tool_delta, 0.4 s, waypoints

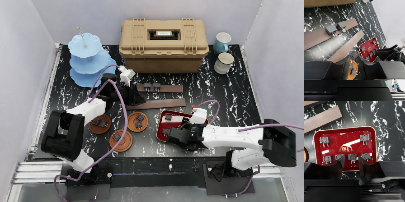R 173 892 338, 18 70 69, 96 2 -28, 47. L -50 841 485, 79 45 41, 61 -57 -55, 31. Camera 946, 0 87 49, 100 0 0

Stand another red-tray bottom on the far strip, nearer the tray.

R477502515496498499501 L501501499500500500489
